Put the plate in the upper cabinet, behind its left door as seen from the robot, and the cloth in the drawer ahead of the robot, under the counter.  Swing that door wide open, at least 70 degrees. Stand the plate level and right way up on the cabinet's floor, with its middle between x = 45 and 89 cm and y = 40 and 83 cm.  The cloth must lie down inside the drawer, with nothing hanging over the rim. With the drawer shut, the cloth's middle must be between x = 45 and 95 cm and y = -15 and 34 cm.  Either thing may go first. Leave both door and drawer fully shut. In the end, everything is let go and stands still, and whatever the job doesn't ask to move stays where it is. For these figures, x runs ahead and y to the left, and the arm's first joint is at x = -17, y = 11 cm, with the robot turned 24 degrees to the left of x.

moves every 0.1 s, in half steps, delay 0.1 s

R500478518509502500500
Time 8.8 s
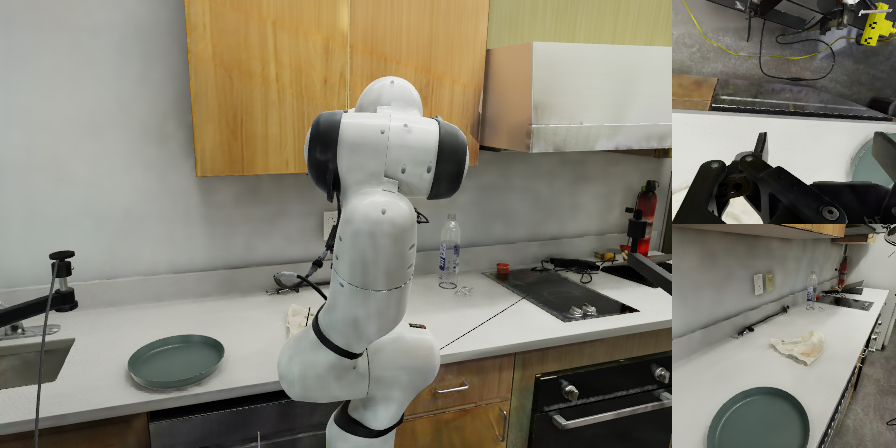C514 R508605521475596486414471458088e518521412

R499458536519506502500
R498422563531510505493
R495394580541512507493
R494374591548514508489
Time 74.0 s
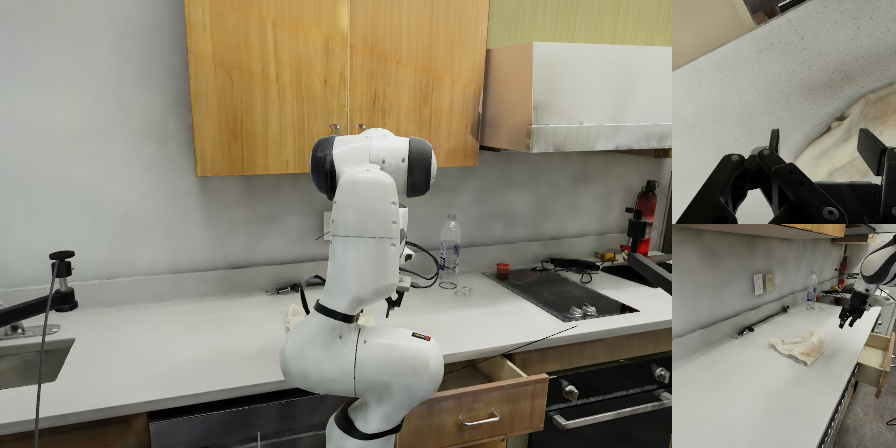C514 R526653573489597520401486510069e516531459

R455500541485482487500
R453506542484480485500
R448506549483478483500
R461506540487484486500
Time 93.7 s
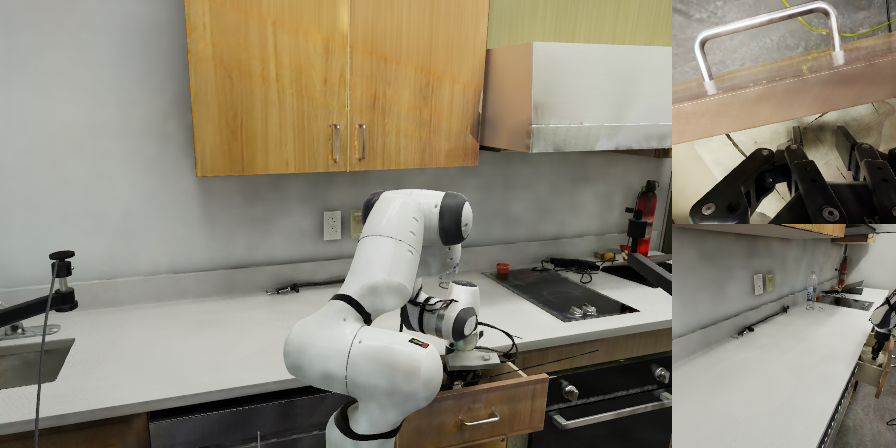C514 R583709548499600499400499492034e540559482

R527462516
R526430512
R523400507502504499500
R517378499501506502500
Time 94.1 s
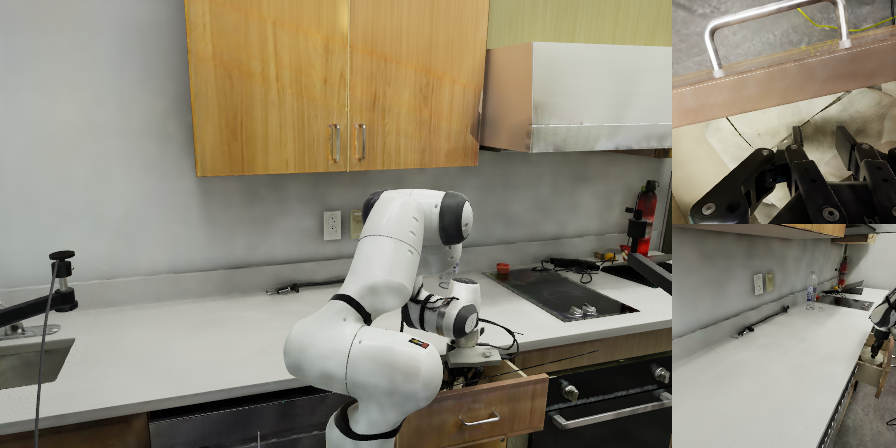C514 R585705551499600501400499492034e540557481

R513370485507516506500
R510372473515526508500
R506382466520534510500
R506390462522538514500
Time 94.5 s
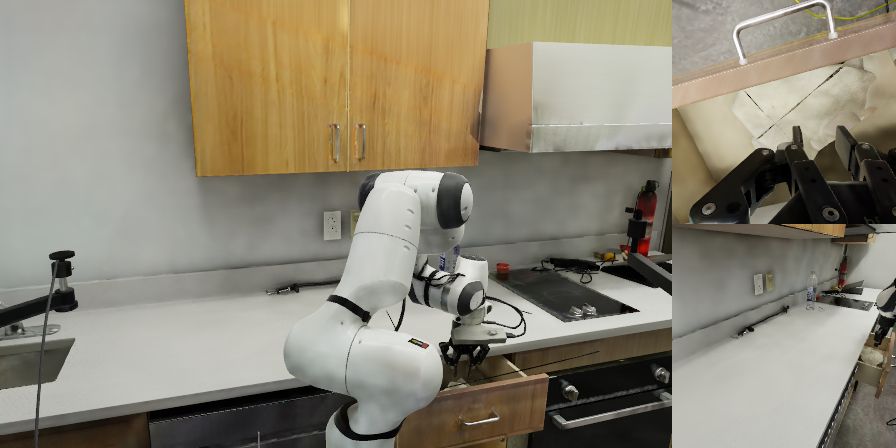C514 R588688551498600507400498499034e537547473

R503406468521534512500
R502418475520530510500
R502446486514520507500
R502470495510512502500
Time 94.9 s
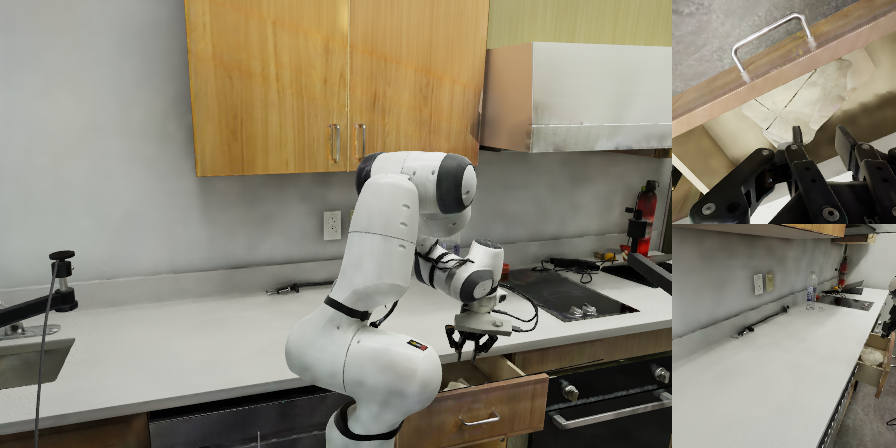C514 R588674546494598517402491515034e535538463

R503488501504506500500
R505496506
R506498508
R510498511
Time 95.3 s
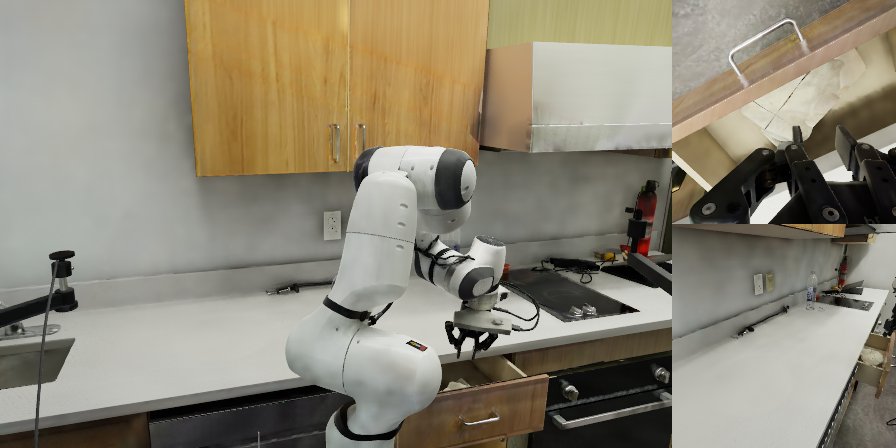C514 R587672545493598518402490517034e534536461

R509498509
R508498507
R505500506
R504500505
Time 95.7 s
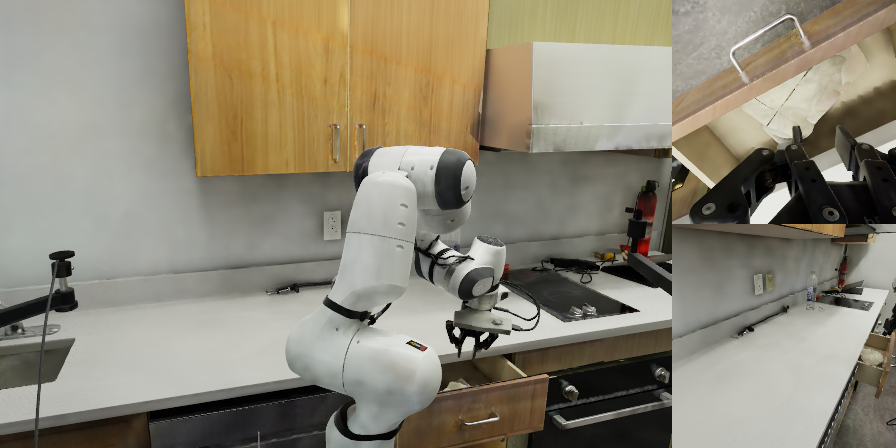C514 R588671545494598519402490519034e534536461

R504500505
R504500505
R504500505
R504500503
R504502503
hold
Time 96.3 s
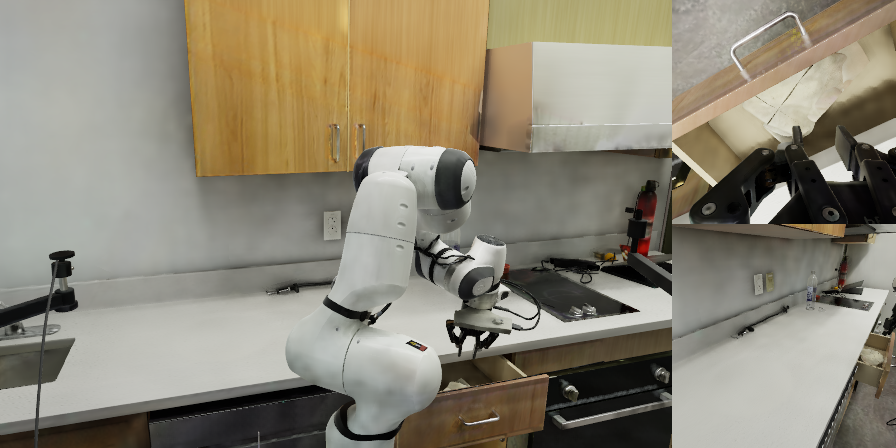C514 R588671546494598520402490519034e534536461

R500504500
R500504500
R500504500
hold
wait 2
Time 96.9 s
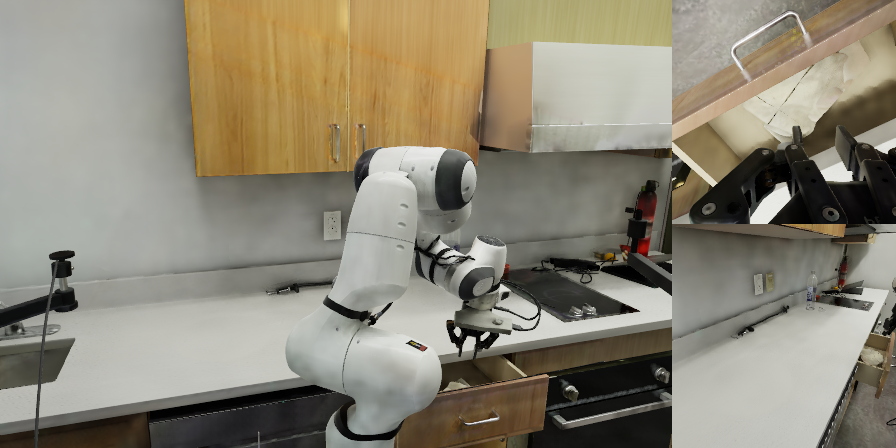C514 R588671546494598520402490519034e535536461

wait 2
R504502489504508505500
R508504479509514509500
R514508465514524516490
R517512452518528520490
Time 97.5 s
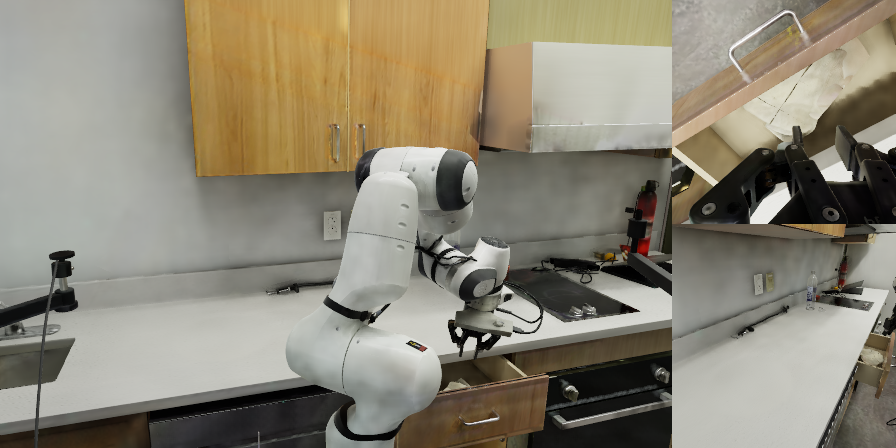C514 R589672546492597522404487525033e536536460

R518514441521530521486
R520514435523532520494
R518512434523534520489
R516510435523534520493
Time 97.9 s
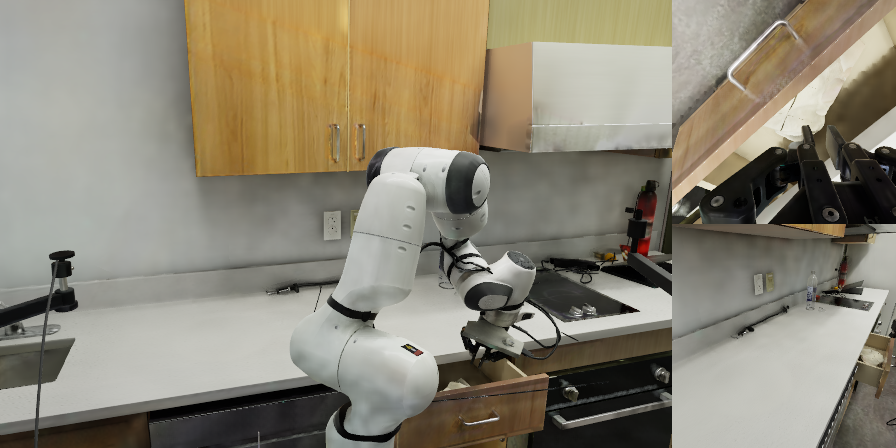C514 R594674539485593535413471540017e540536457

R511514439523534520490
R509516443524532522495
R505526449523532525493
R503534454522532527500
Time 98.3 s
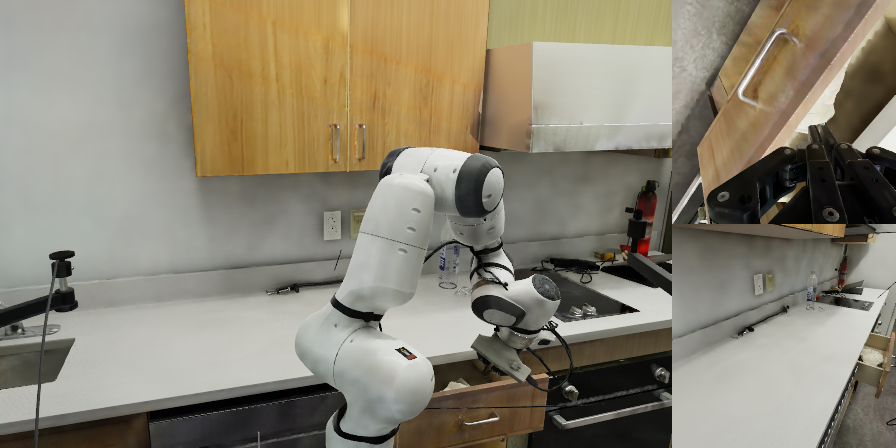C514 R598676532483585550427455552006e545536453

R499548461520530528494
R497556466519530531500
R495568476520528533500
R495574485520528533500
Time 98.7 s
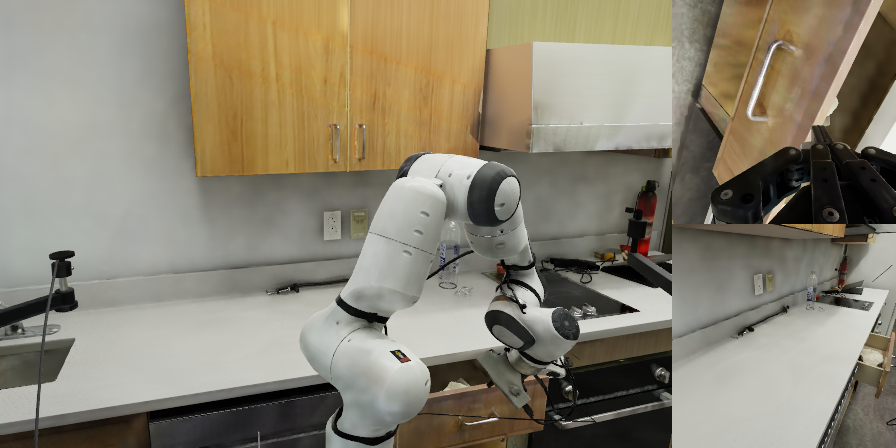C514 R599682527480576562446438558000e552540451

R498580492521526535500
R501584497521526535500
R501582502520526533500
R502580504519526531500
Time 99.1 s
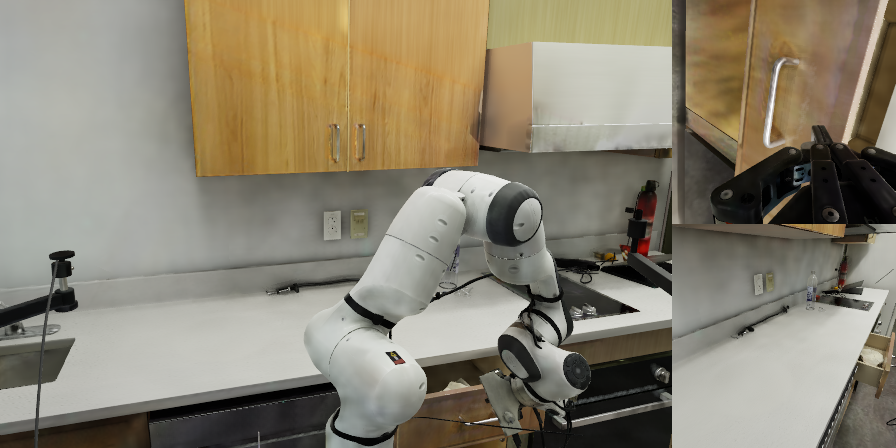C514 R598692525476564573469424557000e562548451

R493562523515518522500
R487544544509510514500
R484524550504504505500
R482510551
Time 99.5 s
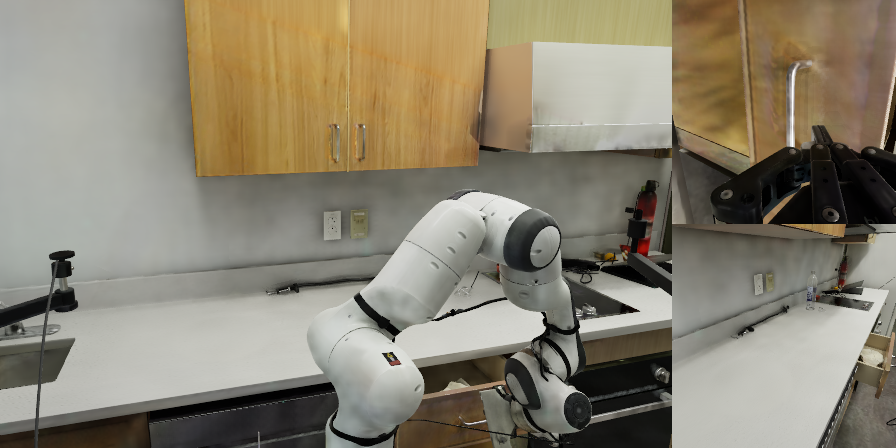C514 R598701528476556580484417553000e570557452

R483506543
R483508539
R476514553492500497500
R469514576495500498500
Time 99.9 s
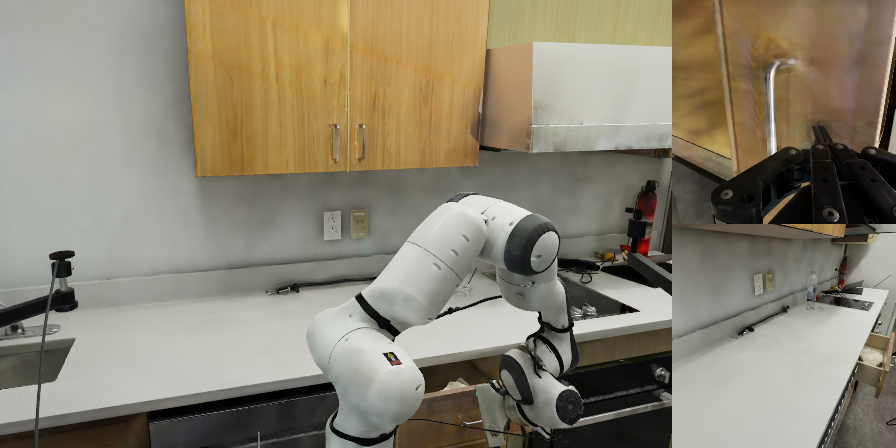C514 R597700535476553581485415551000e570559454

R470514572495500498500
R464512583
R462512589494498501500
R466512578494498501500
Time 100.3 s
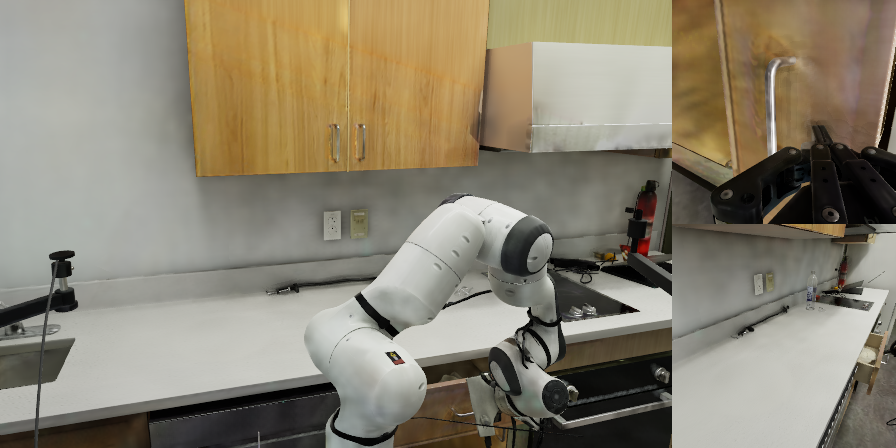C514 R594700545477553581484416551000e569560458

R464514583494500501500
R463514590494500501500
R467514580494500501500
R466514578494500501500
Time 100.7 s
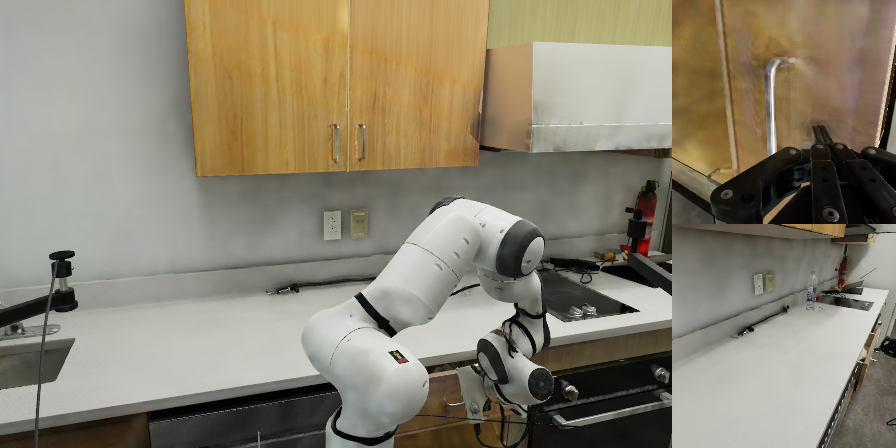C514 R591700556477554581484416551000e567563463

R468514577493500499500
R470514567495500498500
R473514559
R474514552
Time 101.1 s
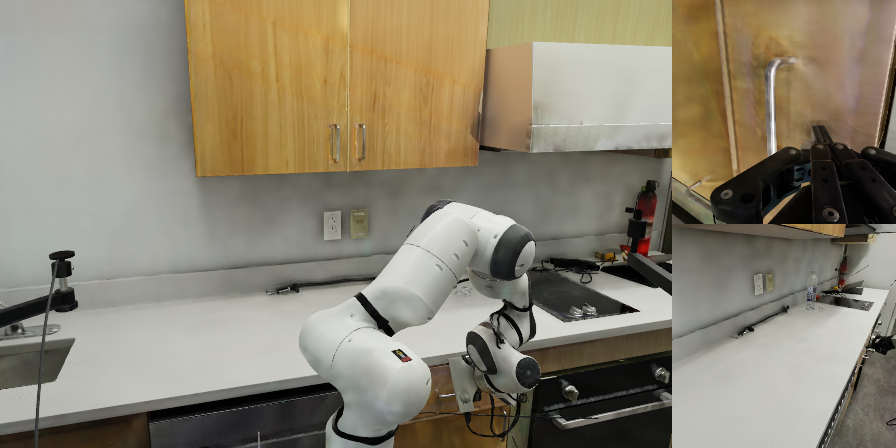C514 R588700567476554581484416551000e565565467

R477514546494500501500
R480514532494502501500
R482512522
R486504504496500500514
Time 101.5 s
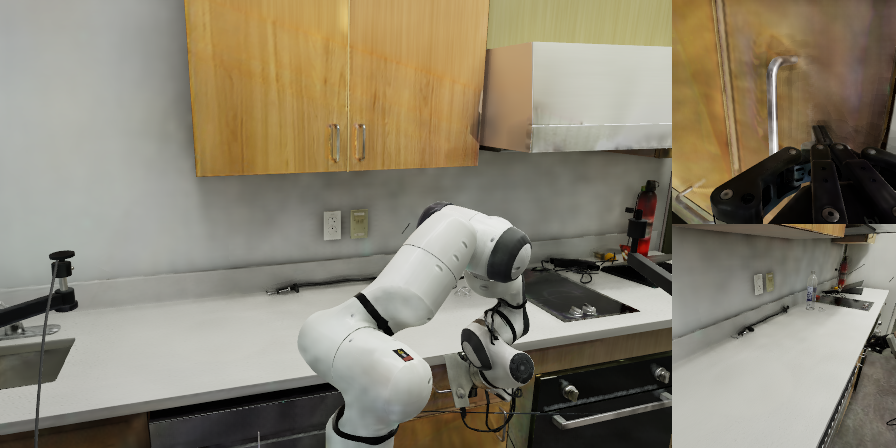C514 R587700571477554581484416552000e565567469

R491498486496500500507
R498486459496500500516
R503472437498498501508
R504470428498498501510
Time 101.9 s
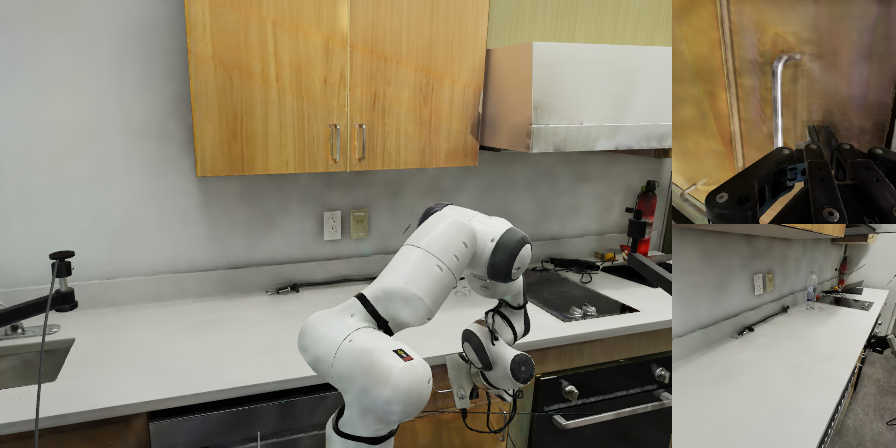C514 R588701570477555581485416553013e565567469

R505448403493498499519
R502428386488496497518
R489398388480492494536
R480372397475492494527
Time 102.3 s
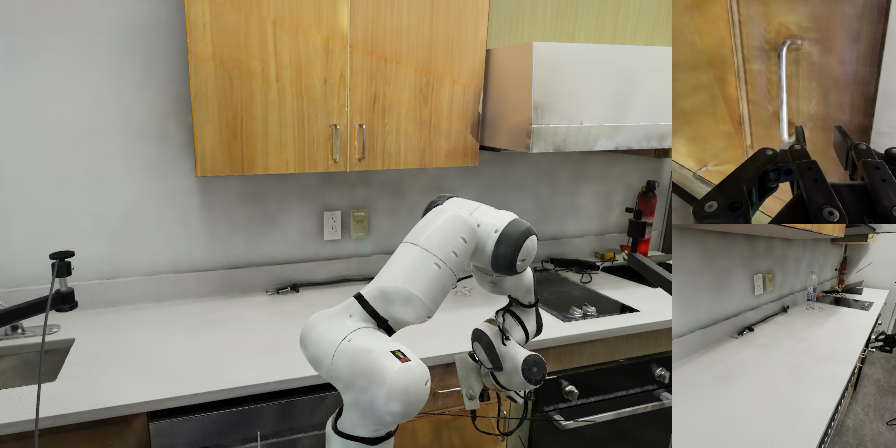C514 R593695561479555581486417553034e564560464

R471360405473494495538
R468360409468496493529
R469380411470496492533
R470400417470498492524
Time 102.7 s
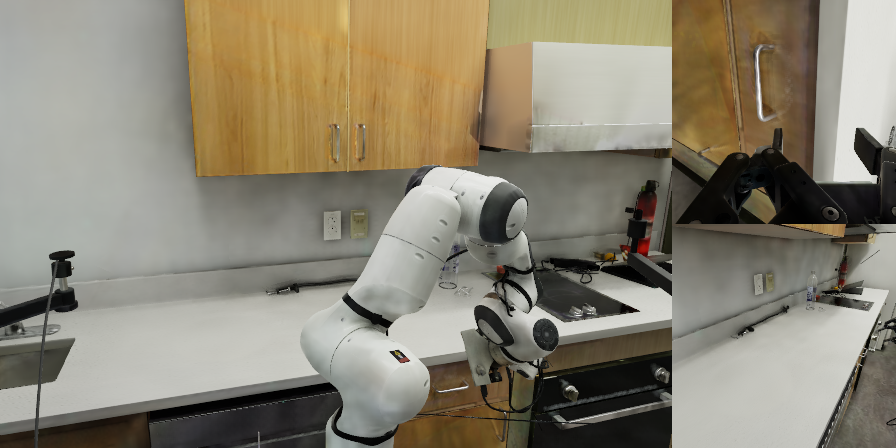C514 R594676553479562576483421559069e555545456

R472440431477498493515
R474474444482498495507
R476498454485498496500
R479512459486498498500
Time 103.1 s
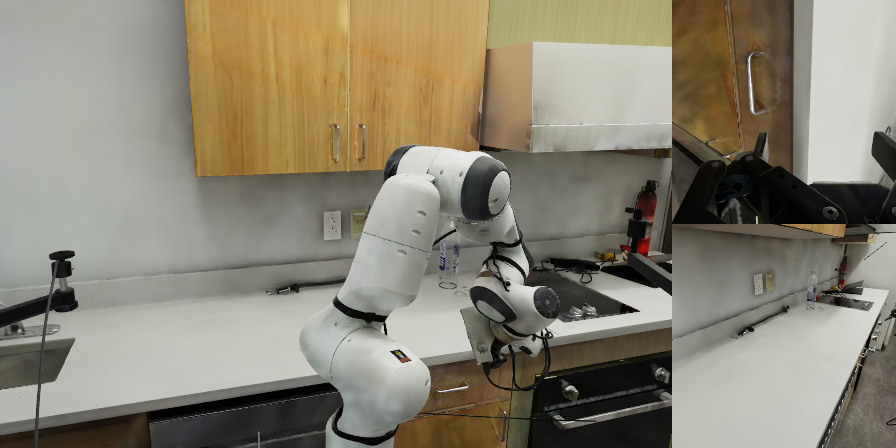C514 R593664548480566572481425564088e546536451

R484514466488498497500
R486510469489498496500
R486504476492500497500
R491498485495500498500
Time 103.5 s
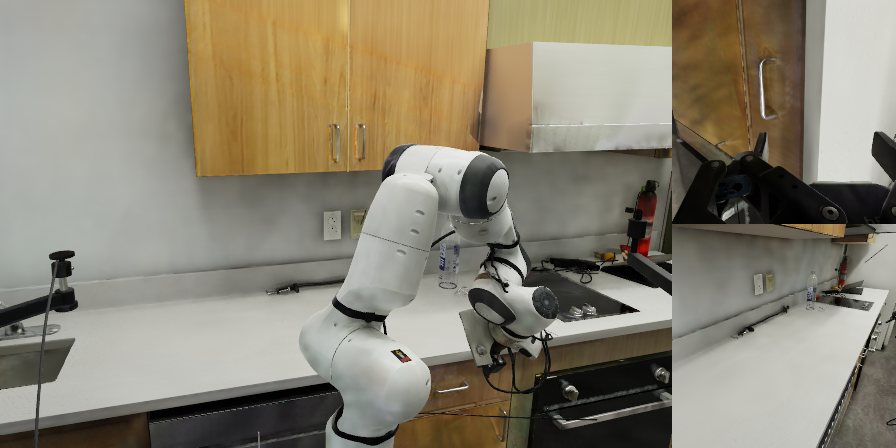C514 R592667545479569569481428566088e545535451

R494494492
R498494496
hold
hold
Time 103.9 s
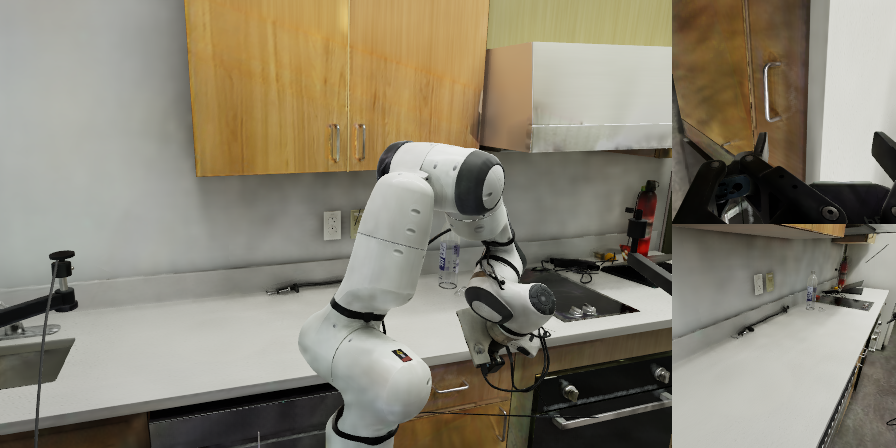C514 R590666544480571568480429568088e543534450

R503504501
R502504504
R502504504
R502504504
R502504504
R502504504
R502504504
R502504504
R502504504
R502502504
R503500505
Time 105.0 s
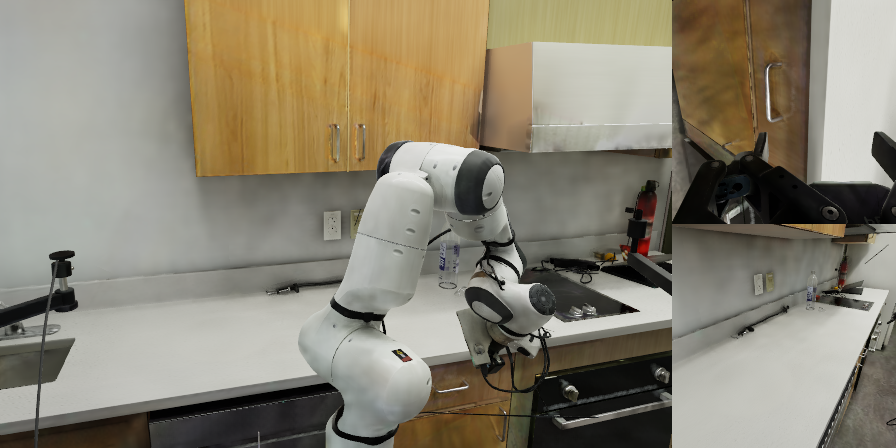C514 R590666543480571568480429568088e543534450

R504498505
R504498505
R503498505
hold
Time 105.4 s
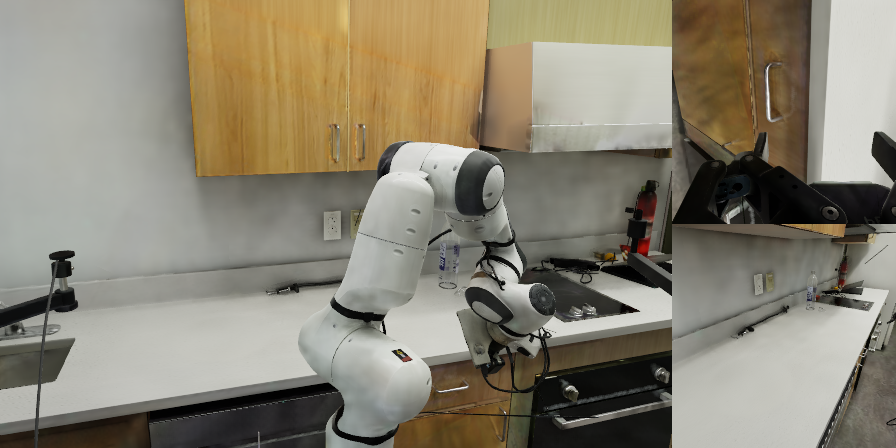C514 R590666543480571568480429568088e543534450

hold
hold
hold
hold
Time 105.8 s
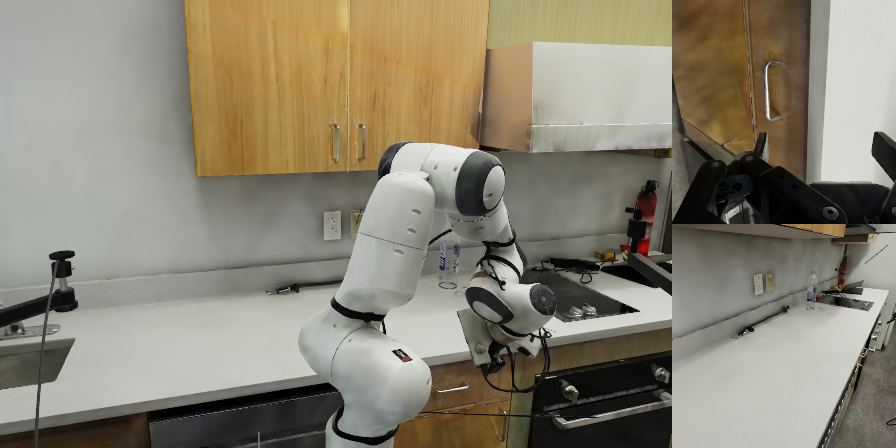C514 R591666544480571568480429568088e544534450

hold
hold
hold
hold
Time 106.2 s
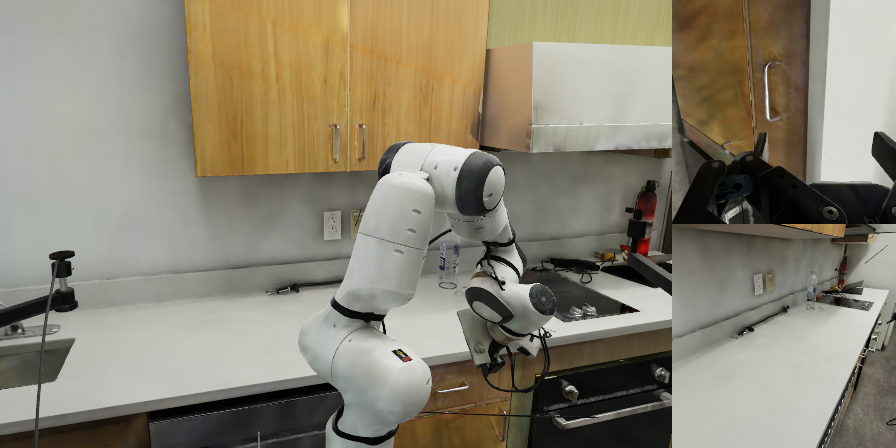C514 R591666544480570568480429568088e544534450

hold
hold
hold
hold
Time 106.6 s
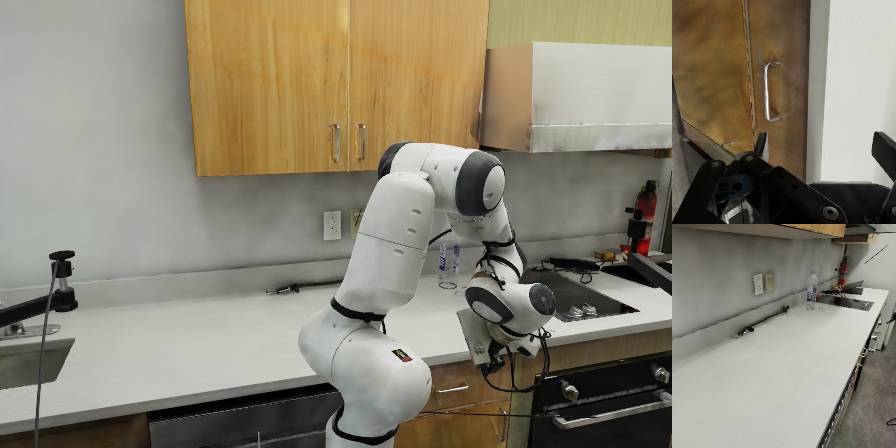C514 R591666544480570568480429568088e544534450

hold
hold
hold
hold
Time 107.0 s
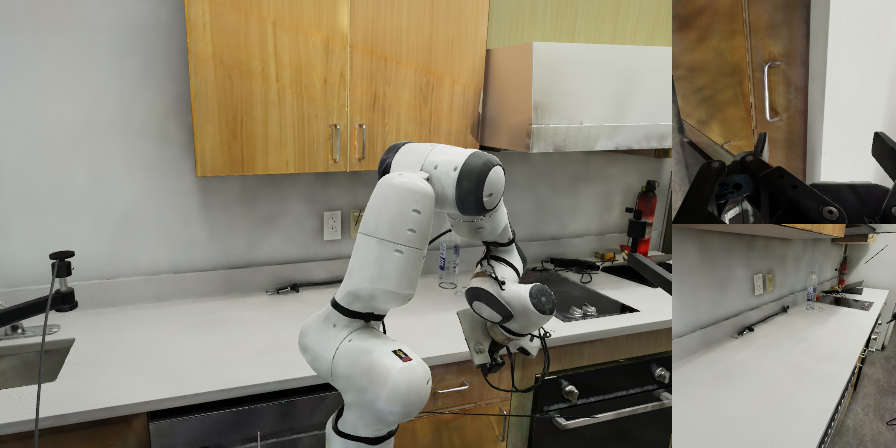C514 R591666544480570568480429568088e544534450

done
